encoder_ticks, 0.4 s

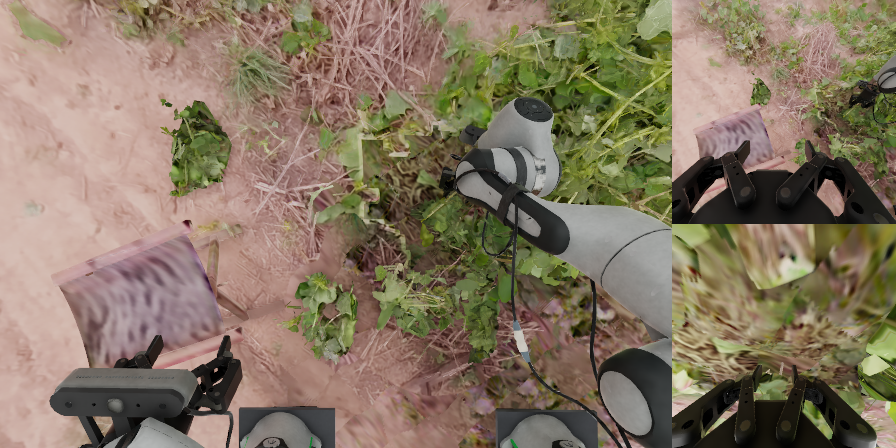R joints 4 56 9 -86 4 123 26, 581 -142 53, -35 13 -93, -33 -95 0, 52. L joints 3 -64 7 -160 4 123 6, 344 353 532, 47 1 -88, -1 -100 -1, 89. Camera 487 145 1055, 3 3 -100, -1 -100 -3
2090,2690,2152,1065,2097,3444,2340,52,2080,1317,2124,223,2096,3451,2120,89

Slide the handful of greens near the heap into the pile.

2091,2693,2152,1061,2096,3446,2338,52,2080,1317,2124,223,2096,3451,2120,89
